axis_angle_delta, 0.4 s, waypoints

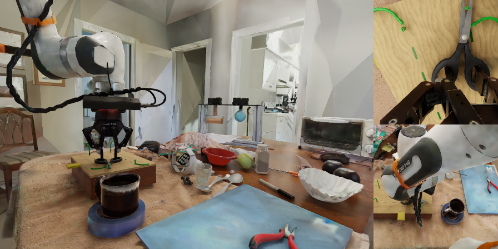R 379 167 79, -1 -1 -100, -94 34 0, 29. Camera 166 -401 233, 68 73 -9, 74 -68 3

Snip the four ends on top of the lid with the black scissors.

position: -0.3 -0.6 -0.4; rotation: 0.12 0.90 -0.43 0.2; gripper: 4.8
